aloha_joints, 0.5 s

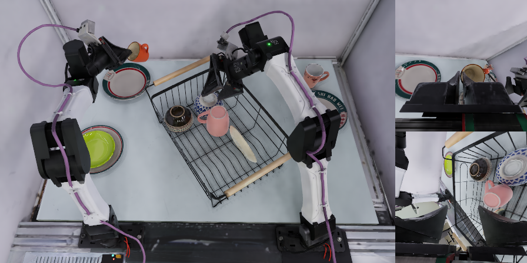R joints 23 126 132 -69 -45 14, 385 -9 238, 4 78 -62, 36 -59 -72, 80. L joints 8 106 81 15 34 -30, 545 277 260, 89 -44 -13, -29 -76 58, 6. Camera -176 13 958, 51 3 -86, 2 -100 -2
[0.142, 1.851, 1.408, 0.266, 0.594, -0.520, 0.07, 0.393, 2.194, 2.306, -1.200, -0.790, 0.240, 0.94]

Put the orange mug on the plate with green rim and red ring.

[0.173, 2.398, 2.233, -0.623, 0.405, 0.162, 0.00, 0.526, 2.216, 2.382, -1.388, -0.268, -0.345, 1.00]
